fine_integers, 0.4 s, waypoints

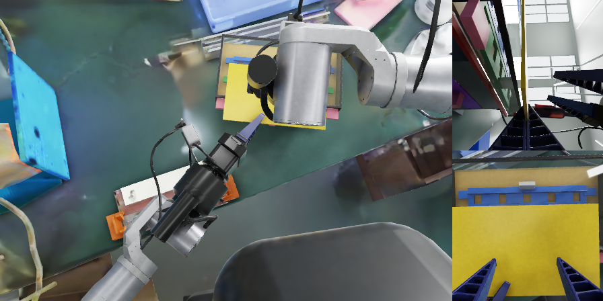R 431 -118 206, 38 -10 -92, -26 -96 0, 69. L 396 -74 160, 71 -71 1, 0 0 100, 3. Camera 152 36 919, 24 -4 -97, -15 -99 0
43058,-11824,20619,30045,-4027,6145,6924,39579,-7356,15964,14770,6127,6168,263

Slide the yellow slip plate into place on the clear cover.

43065,-12058,20508,30012,-4052,6135,7032,40638,-8093,15848,14775,6137,6150,0
